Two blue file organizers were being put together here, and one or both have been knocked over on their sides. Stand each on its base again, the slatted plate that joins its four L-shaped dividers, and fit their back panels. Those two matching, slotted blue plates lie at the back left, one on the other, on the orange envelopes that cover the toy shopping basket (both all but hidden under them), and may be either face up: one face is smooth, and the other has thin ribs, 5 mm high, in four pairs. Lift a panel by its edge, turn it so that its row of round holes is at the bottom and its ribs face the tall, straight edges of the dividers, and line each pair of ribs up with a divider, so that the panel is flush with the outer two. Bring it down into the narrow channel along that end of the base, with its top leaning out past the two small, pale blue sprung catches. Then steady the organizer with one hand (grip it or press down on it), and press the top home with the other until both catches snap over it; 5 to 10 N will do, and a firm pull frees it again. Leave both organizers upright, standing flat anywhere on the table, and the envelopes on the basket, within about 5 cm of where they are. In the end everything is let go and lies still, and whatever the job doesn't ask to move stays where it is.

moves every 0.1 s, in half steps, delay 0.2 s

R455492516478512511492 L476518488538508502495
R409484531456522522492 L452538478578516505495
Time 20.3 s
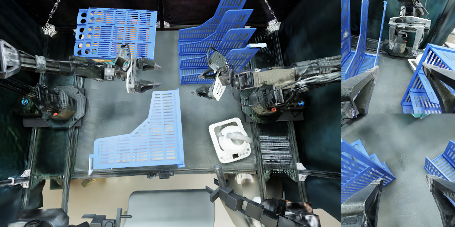C577 R527671317426564520542522588069 L495657323600502500501469405068

R380472559442536532489 L440536462599524497491
R376462575439544539493 L442524451603532490494
R384460579443548544489 L452510434598542479491
R393460577448550547492 L458504422593548472493
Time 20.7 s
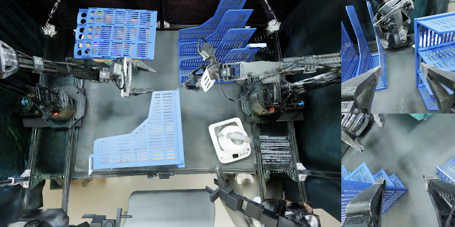C577 R511670323421559515552552568056 L486664315599506489488524404059

R417462560463538544488 L463502411587552464490
R443468554479536535492 L476506436552536477493
R467476543490530524495 L488504469519518489500
R461476565482546533500 L486506456533524484500
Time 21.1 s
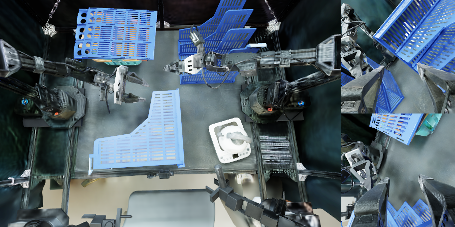C577 R496667334413544524550577540042 L479666300593501463474573436047

R462476581480564544492 L476512426559542465494
R468474592488574548493 L467518403571556451494
R482476557496550532500 L463528394568560444490
R490478524500522517500 L460534390564560439493
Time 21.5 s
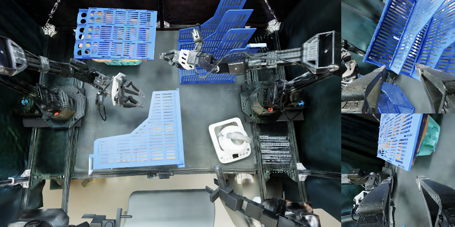C577 R490667347418531548543589516035 L474670291584500446479592467042

R492480503503504508500 L472522424538540460500
R492480499 L486508461513520483500
R492478496 L496500488500508497500
R492478496 L501496494
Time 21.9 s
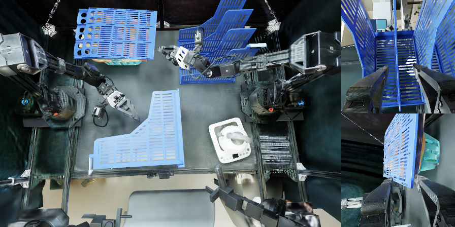C577 R490667350422527556540591511035 L468676278567499426500600499036

R494482495 L502496496
R496488495 L502496496
R498488497 L500498497
R500490500
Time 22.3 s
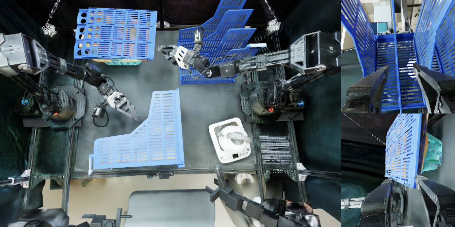C577 R489665350421526556538592512035 L469676277566499425500600499036

R500494500
hold
hold
hold
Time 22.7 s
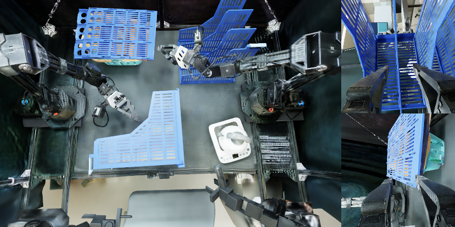C577 R488664349421525556538592512035 L469676277566499425500600498036

R495522504489504513500 L508496484
R489542505478506528500 L516492471500502500500
R484566509471508535507 L523492464
R487580509472506533507 L525492467
R489564513482504520500 L526496471
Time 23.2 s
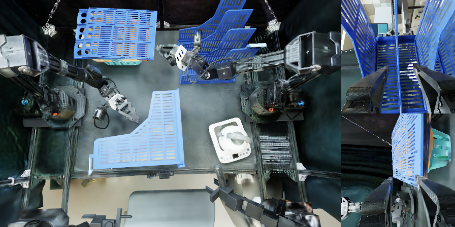C577 R485666350419518556522598500037 L470675273565499424500600498036

R489544515494502509500 L526498474
R490530520501502502496 L525498477
R486520525502504503500 L524500478
R484514529501504504490 L520500483500500500493
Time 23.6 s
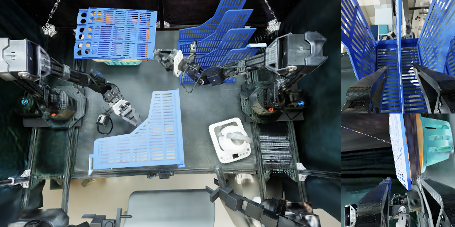C577 R482673350418513555512599494040 L475674268565499424500600498036

R484512529501504504492 L515500487500500500493
R490510524501504502489 L511498495500498500492
R498510518500502500493 L508498497502498499495
R502508513500502500493 L506500501502498499494
